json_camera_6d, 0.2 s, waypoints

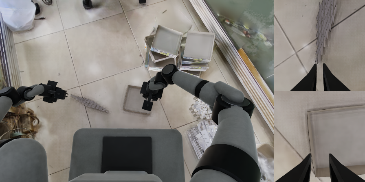R 68 38 901, -5 49 87, -96 -27 10, 27. L -366 20 896, 50 20 84, -23 97 -10, 10. Camera 944, 0 -30 -95
{"right": {"position": [0.068, 0.038, 0.901], "rotation": [-0.280, 0.827, -0.487, -0.959, -0.267, 0.097], "gripper": 0.027}, "left": {"position": [-0.366, 0.020, 0.896], "rotation": [0.835, 0.139, -0.533, -0.226, 0.969, -0.100], "gripper": 0.010}}

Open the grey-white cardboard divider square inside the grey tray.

{"right": {"position": [0.047, 0.045, 0.897], "rotation": [-0.418, 0.757, -0.502, -0.904, -0.404, 0.143], "gripper": 0.028}, "left": {"position": [-0.366, 0.020, 0.896], "rotation": [0.834, 0.140, -0.534, -0.227, 0.969, -0.101], "gripper": 0.010}}
